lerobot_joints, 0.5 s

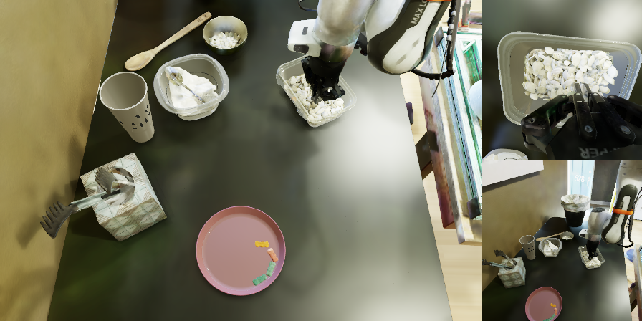R joints -8 24 2 -152 -9 176 -35, 398 -30 52, 0 0 -100, -59 81 0, 10. Camera 537 537 817, 4 -45 -89, -100 -8 0
{"j1.pos": -8.5, "j2.pos": 23.6, "j3.pos": 2.0, "j4.pos": -152.1, "j5.pos": -8.7, "j6.pos": 176.0, "j7.pos": -34.5, "grip.pos": 11}

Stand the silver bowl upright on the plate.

{"j1.pos": -12.6, "j2.pos": 12.8, "j3.pos": 6.1, "j4.pos": -153.2, "j5.pos": -7.2, "j6.pos": 166.4, "j7.pos": -36.3, "grip.pos": 36}
